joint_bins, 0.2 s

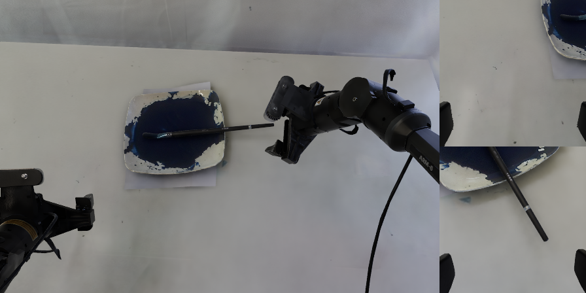R joints 8 105 -78 27 41 -73, 422 -103 134, 37 42 -83, 91 -35 22, 98. L joints -8 49 -19 13 19 -21, 240 294 138, 70 5 -71, 7 -100 0, 99. Camera -5 0 711, 55 3 -84, 5 -100 0

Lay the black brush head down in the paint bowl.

126 117 143 132 121 129 254 128 128 128 128 128 128 255
